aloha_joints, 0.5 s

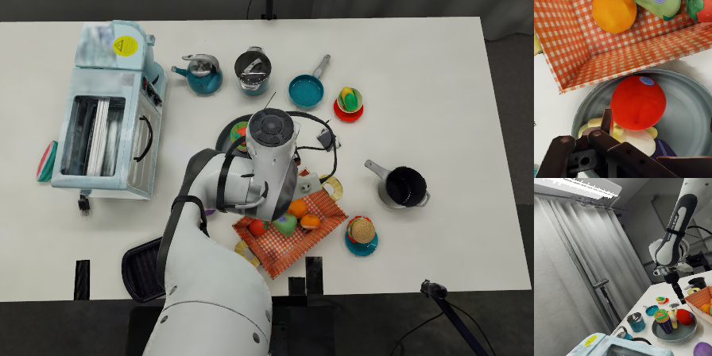R joints -1 13 -11 -123 2 136 -34, 556 -115 147, 0 -1 -100, -36 93 -1, 88. Camera 387 -101 920, 20 -1 -98, 0 -100 1
[-0.017, 0.220, -0.188, -2.139, 0.036, 2.370, -0.590, 1.00]

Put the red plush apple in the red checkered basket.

[-0.028, 0.356, -0.171, -2.026, 0.072, 2.386, -0.667, 1.00]
